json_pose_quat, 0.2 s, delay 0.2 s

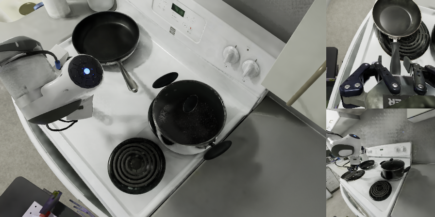R 464 176 136, 7 55 -83, 100 -6 4, 53. Camera 260 -288 825, 40 23 -89, 49 -87 0
{"arm": {"position": [0.464, 0.176, 0.136], "rotation": [0.183, -0.692, -0.662, -0.224], "gripper": 0.053}}

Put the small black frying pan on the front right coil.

{"arm": {"position": [0.486, 0.198, 0.115], "rotation": [0.202, -0.719, -0.623, -0.231], "gripper": 0.054}}
